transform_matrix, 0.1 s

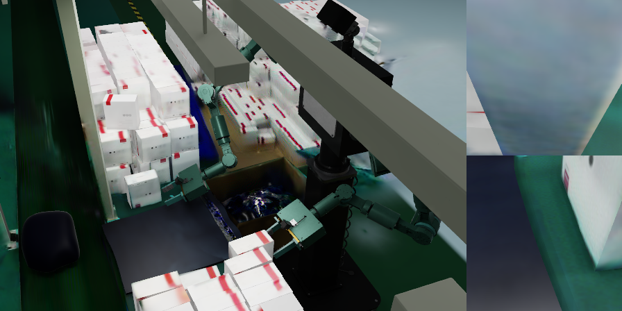R 550 -255 60, 91 -8 -41, -9 -100 1, 80. L 342 311 227, 91 10 -40, 11 -99 0, 80. Camera 873 1409 1403, -28 -77 -56, -94 35 0
right matrix: 0.405 -0.089 0.910 0.550 -0.030 -0.996 -0.084 -0.255 0.914 0.007 -0.406 0.060; gripper: 0.080
left matrix: 0.398 0.113 0.910 0.342 0.050 -0.994 0.101 0.311 0.916 0.005 -0.401 0.227; gripper: 0.080

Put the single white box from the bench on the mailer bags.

right matrix: 0.402 -0.090 0.911 0.543 -0.028 -0.996 -0.086 -0.257 0.915 0.009 -0.403 0.062
left matrix: 0.401 0.110 0.909 0.352 0.049 -0.994 0.098 0.312 0.915 0.005 -0.404 0.223; gripper: 0.079
